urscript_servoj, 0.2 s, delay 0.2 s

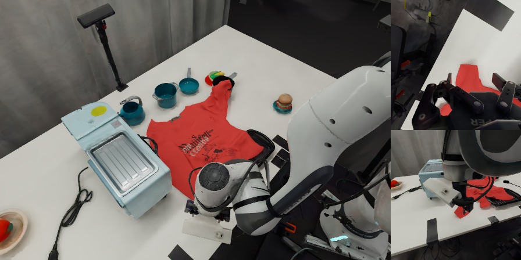R joints -5 16 36 -138 -20 150 115, 413 267 69, 0 0 -100, 93 37 0, 88. Camera 334 481 893, 32 -50 -81, -83 -56 2
servoj([-0.0869, 0.2710, 0.6239, -2.4137, -0.3447, 2.6188, 2.0089])
rq_move(0)

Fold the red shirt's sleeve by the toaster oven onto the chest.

servoj([-0.0803, 0.2777, 0.6175, -2.4080, -0.3515, 2.6216, 2.0161])
